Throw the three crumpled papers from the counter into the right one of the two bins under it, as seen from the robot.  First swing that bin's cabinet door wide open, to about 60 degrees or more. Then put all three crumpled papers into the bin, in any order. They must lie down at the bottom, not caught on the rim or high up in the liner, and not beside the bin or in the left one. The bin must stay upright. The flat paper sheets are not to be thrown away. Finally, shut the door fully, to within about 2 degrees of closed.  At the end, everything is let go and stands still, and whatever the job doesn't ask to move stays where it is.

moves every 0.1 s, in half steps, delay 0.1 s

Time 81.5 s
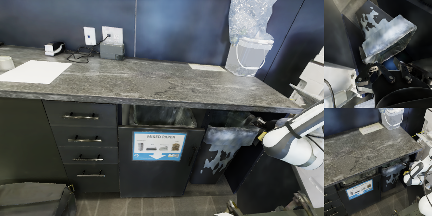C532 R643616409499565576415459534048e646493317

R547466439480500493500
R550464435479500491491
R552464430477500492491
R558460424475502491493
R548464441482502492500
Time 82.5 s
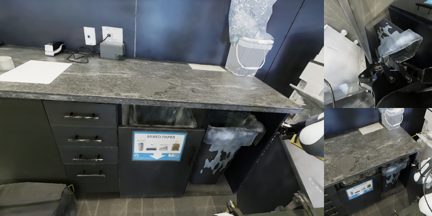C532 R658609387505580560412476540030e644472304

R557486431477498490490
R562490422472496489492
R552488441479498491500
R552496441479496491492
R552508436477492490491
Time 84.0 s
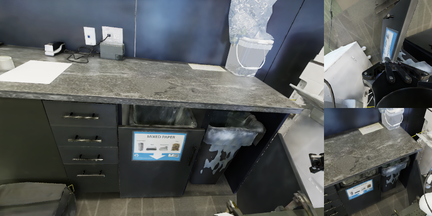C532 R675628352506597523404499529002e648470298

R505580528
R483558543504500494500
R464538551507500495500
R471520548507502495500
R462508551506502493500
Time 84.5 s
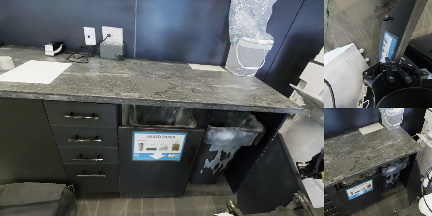C532 R667638355505597523403499525000e645478308

R448502555509502494500
R442498555509502494500
R433498560509500496500
R430496564509500496500
R431496566509500496500
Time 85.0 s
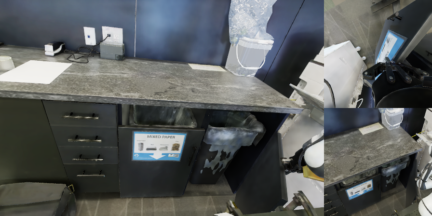C532 R653638363505597525402499521000e635479316

R438496572511500496500
R440496577511500496500
R444496582511500496500
R450498591513504495500
R455498599516506496500
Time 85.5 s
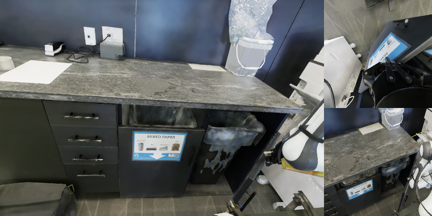C532 R639638373504596528401499517000e624480322

R455500606517506495500
R460500612519508495500
R462500616519508495500
R465502619521508494500
R471500623522508496500
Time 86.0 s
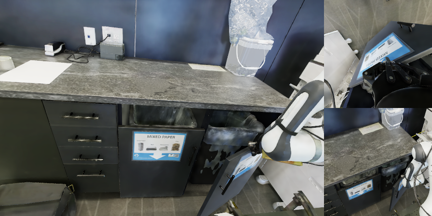C532 R630638386506594533402500518000e616483326

R477500621522508496500e454546531
R484500614520508496500
R491502598517508495500
R494502588516506496500
R498502576514506497500
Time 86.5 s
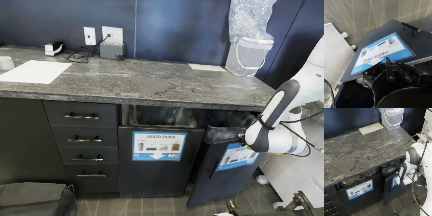C532 R625638400508591540402500520000e609487329

R501500568512506497500
R503498561510506498500
R503498557510506498500
R501498553509506496500
R501498551507506497500
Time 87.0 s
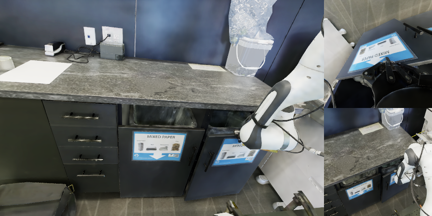C532 R624638406508590543402499520000e608490331

R499498552507506497500
R501498547507504497500
R505498541506504498500
R507498534506504498500
R508498531506506498500
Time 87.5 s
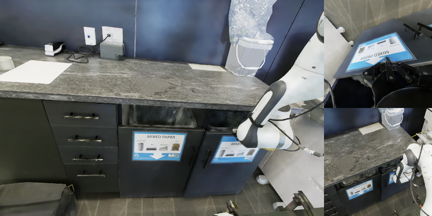C532 R623638409508589544402499520000e607491331

R507498529504506499500
R506498528504506499500
R506498526504504499500
R504498520
R503500512
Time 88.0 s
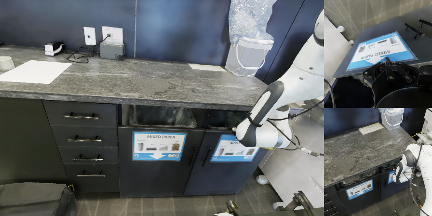C532 R624638413510588546402499522000e606492332

hold
hold
hold
R500486485500500500518
R502474471498498501518
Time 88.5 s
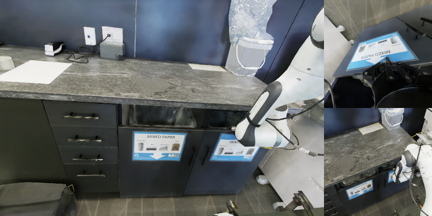C532 R624638413510588546403500522003e605492332

R503462458496496501532
R499450447496494501522
R498442434494494502531
R501438426494492502521
R502436422494492502535
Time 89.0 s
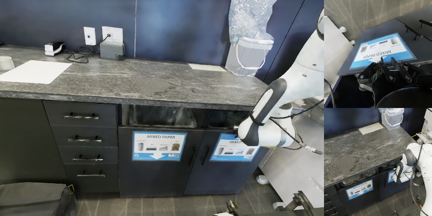C532 R625633408510589544403500523047e606487329

R501436420494490502529
R501436420494490502536
R498438419494488502527
R496450435496490501517
R493462449496490501507
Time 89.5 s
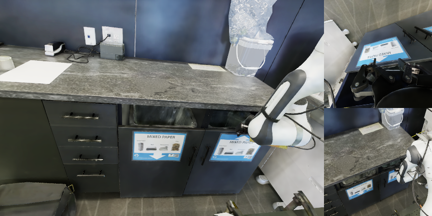C532 R627626399509590542402500521088e608479325

R490472463498492501500
R488480470498492501500
R490484474498492501500
R491484476498492501500
R492484480499494503500
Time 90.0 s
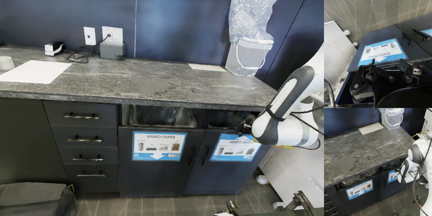C532 R626624397509591542402501519088e609476323

R495486487
R497490493
R499496498
hold
R497506503
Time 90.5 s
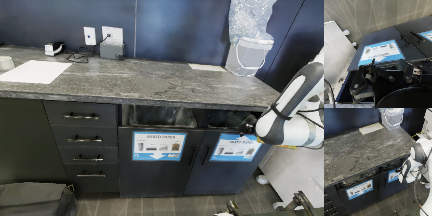C532 R626622395507591542402499517088e610473321

R499506503
R501506504
R501506504
R503506503
R503506503
R501506504
R501506504
R501506504
R501504504
R502502506
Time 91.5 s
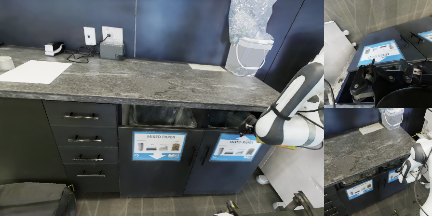C532 R625623395507591541401499517088e610473321

R501500504
hold
hold
hold
hold
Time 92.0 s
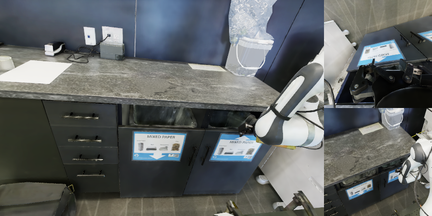C532 R625623395507591542401499517088e610474321

hold
hold
hold
hold
hold
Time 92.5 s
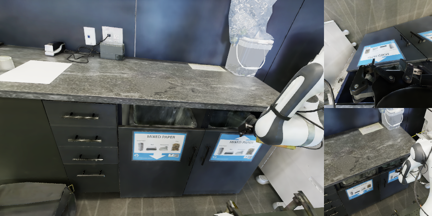C532 R625623395507591542401499517088e610474321

done
